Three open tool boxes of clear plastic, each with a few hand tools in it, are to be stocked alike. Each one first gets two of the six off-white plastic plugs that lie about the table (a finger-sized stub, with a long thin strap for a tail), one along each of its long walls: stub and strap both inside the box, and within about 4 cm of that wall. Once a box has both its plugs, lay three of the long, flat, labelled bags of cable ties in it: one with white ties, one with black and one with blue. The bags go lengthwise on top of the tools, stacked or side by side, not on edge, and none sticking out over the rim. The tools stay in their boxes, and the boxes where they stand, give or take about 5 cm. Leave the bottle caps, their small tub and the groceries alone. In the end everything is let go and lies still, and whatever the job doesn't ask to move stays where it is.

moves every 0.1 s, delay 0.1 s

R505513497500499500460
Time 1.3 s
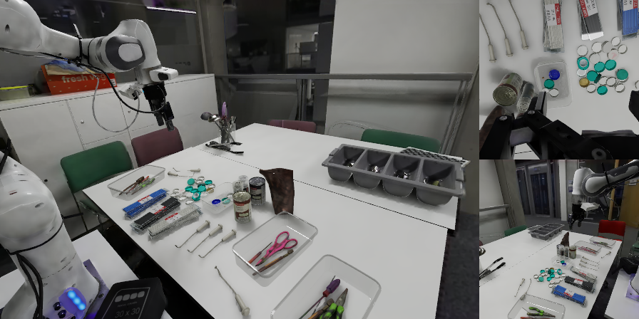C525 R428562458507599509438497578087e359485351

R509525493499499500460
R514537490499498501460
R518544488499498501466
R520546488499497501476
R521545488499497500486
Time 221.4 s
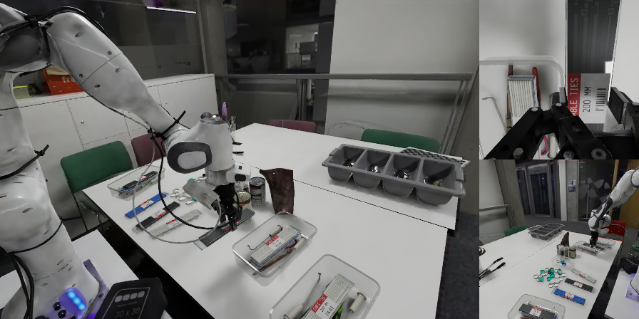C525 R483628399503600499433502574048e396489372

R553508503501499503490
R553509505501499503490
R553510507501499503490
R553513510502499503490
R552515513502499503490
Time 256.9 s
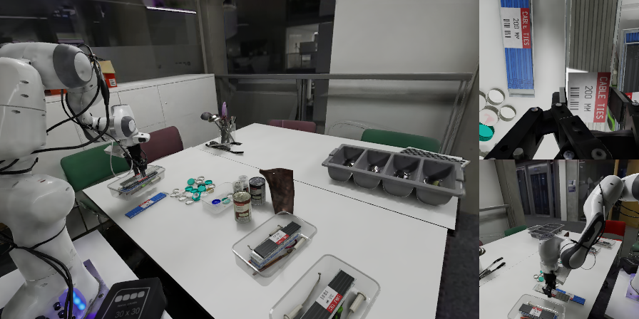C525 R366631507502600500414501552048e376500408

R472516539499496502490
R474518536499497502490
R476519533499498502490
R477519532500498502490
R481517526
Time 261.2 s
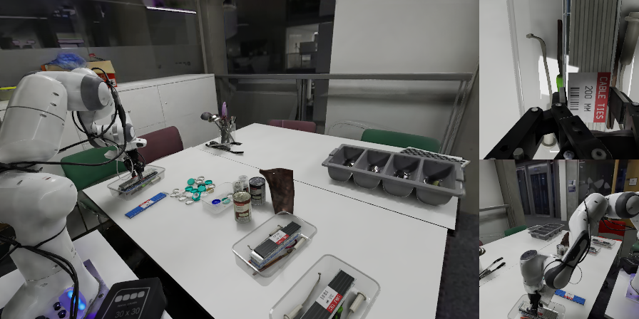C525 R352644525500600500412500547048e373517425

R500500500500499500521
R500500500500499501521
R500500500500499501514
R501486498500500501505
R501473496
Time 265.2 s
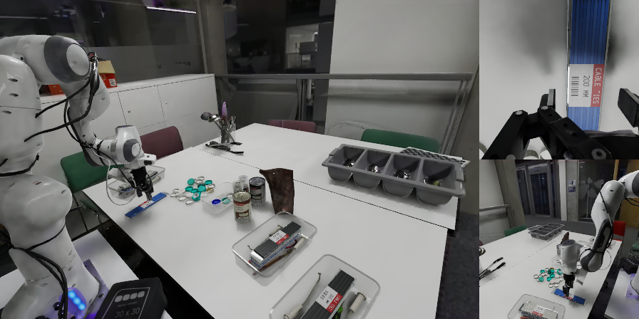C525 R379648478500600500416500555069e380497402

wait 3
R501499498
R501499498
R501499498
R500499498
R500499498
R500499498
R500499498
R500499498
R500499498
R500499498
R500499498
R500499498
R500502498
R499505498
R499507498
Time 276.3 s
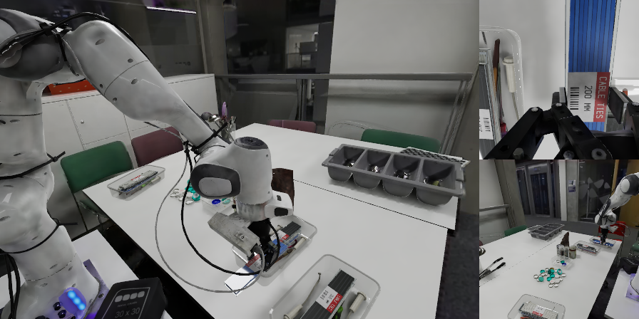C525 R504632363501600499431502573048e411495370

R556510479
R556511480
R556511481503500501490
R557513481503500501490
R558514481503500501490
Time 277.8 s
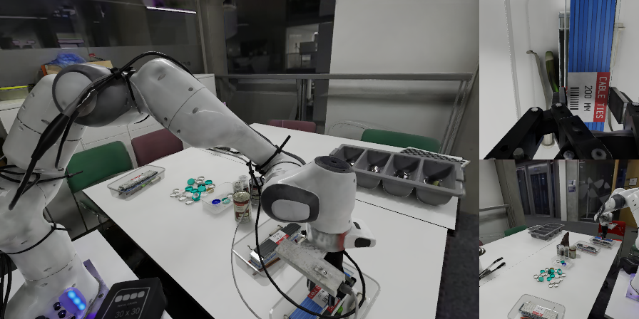C525 R539639344500600496434503575048e436517367

R512515504504498500490
R512515504504498500490
R511515504505498499490
R511515504505498499490
R511513504504498499490
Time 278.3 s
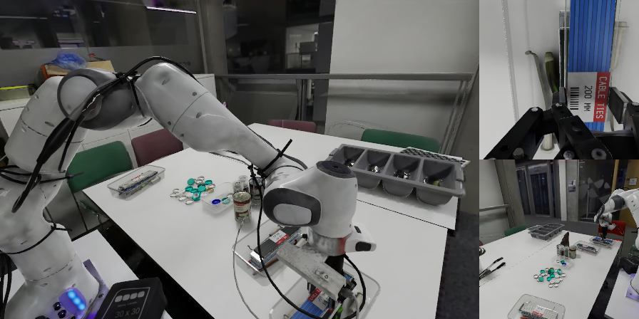C525 R539641344499600496434502575048e438519367

R512511504504498499490
R512510504504498499490
R512509504504498499490
R512509504504498499490
R512509504504498499490
R510509503503499499490
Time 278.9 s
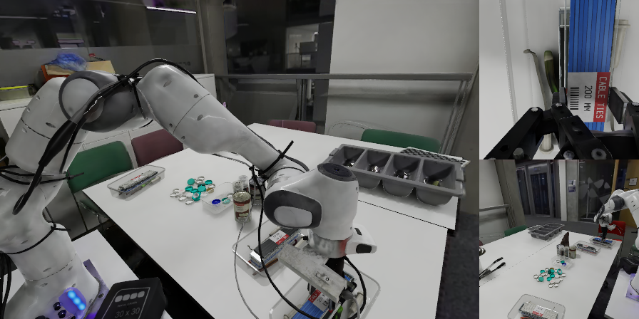C525 R540642345499600498434501575048e438520367

R507507501
R504503501
hold
R500498502
R498497501
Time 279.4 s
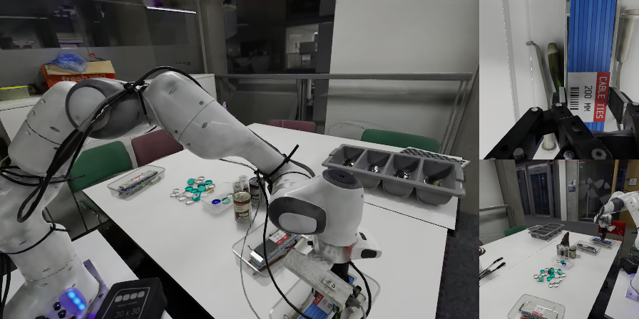C525 R543645345500600500433500574048e440523366

R497498501
R497498500
R497498500
R497498500
R497498500
R497498500
R497498500
R497498500
R497498500
R497499500
R497499500
R498500500
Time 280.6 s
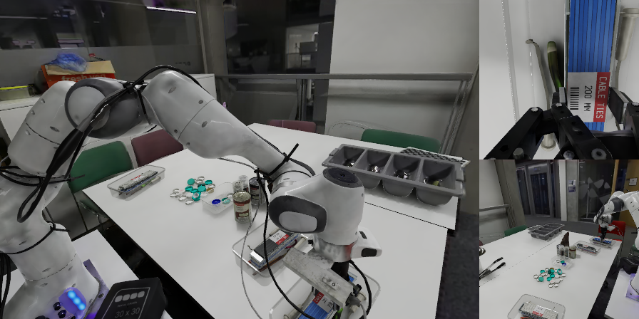C525 R543644345500600500433500574048e440522366

hold
hold
R500500500500500500521
R500500500500500500521
R500500500500500500521
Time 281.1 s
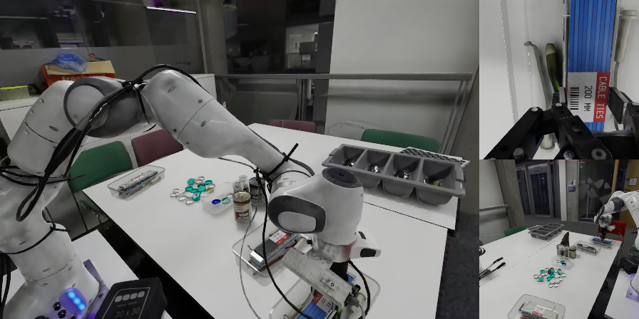C525 R542644345500600500433500575052e440522366

R500500500500500500515
R500486500500500500505
R500471500
R499453500
R499440499
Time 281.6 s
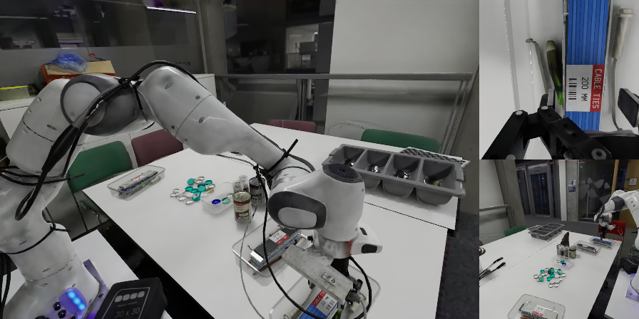C525 R543640346500600501433499575069e438520366

R498439498
R497443497
R497454496497500501500
R498464496497500501500
R499479495496500501500
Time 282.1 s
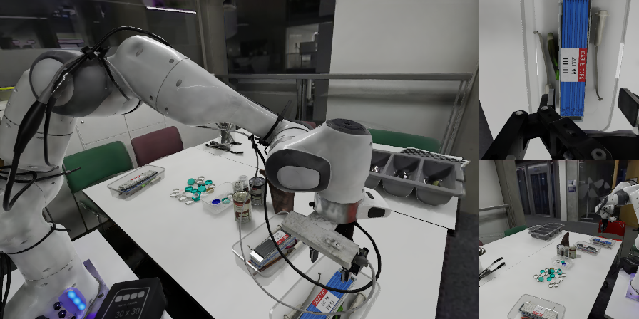C525 R542618346501600503433498574069e432511365

R500491495496500501500
R501499495496501502500
R501503495496501502500
R502503495496501501500
R503503494496500501500
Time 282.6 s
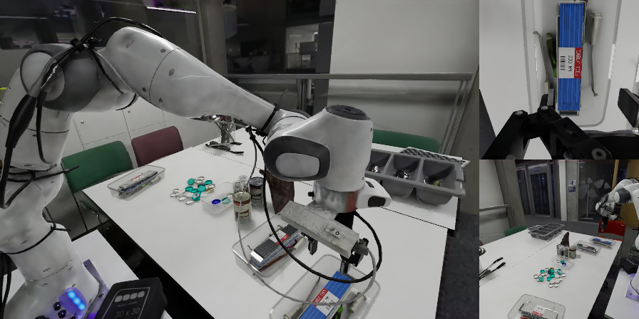C525 R542614347501600503433498574069e430509365

R503503495497500501500
R504503496
R504502498
R504502499
R504501500
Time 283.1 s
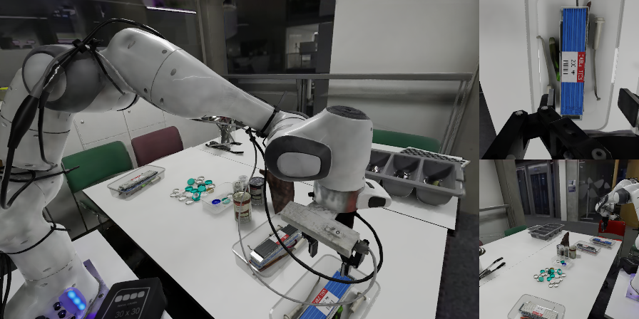C525 R542614345500600500433500574069e430509365

R503500500
hold
hold
hold
hold
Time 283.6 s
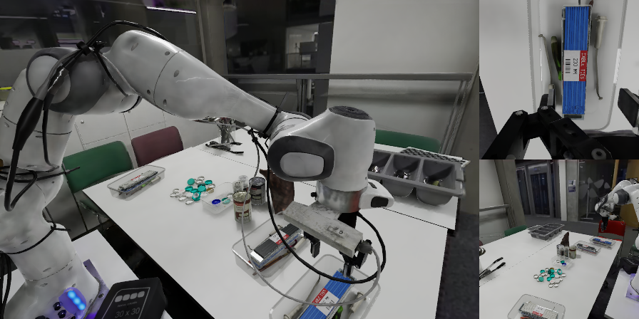C525 R543614345500600500433500574069e431510365

hold
hold
hold
hold
hold
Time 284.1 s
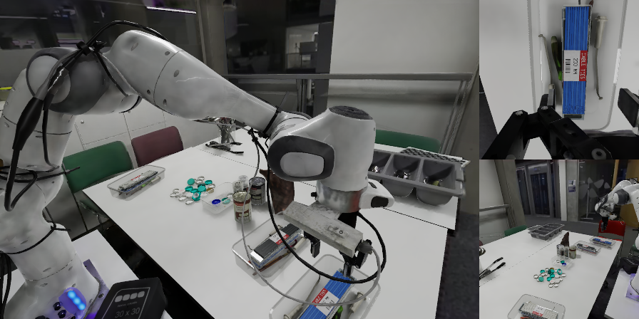C525 R543614345500600500433500574069e431510365

hold
hold
hold
hold
hold
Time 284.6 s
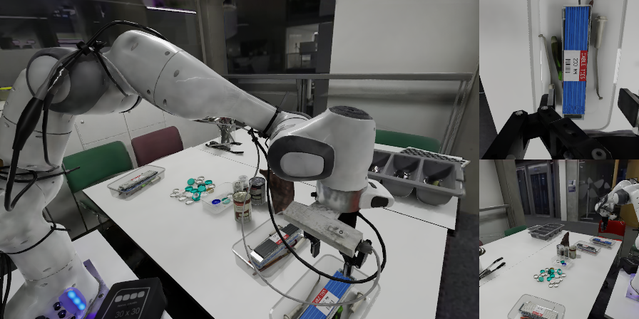C525 R543614345500600500433500574069e431510365

hold
hold
hold
hold
hold
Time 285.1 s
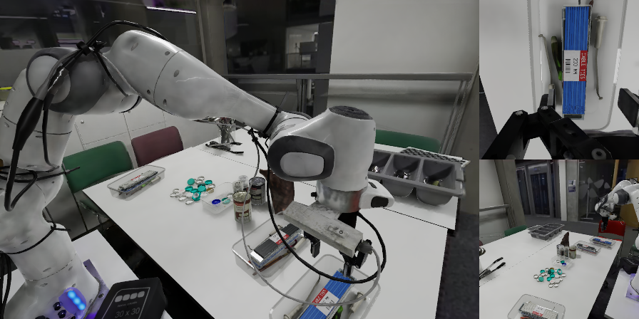C525 R543614345500600500433500574069e431510365

done
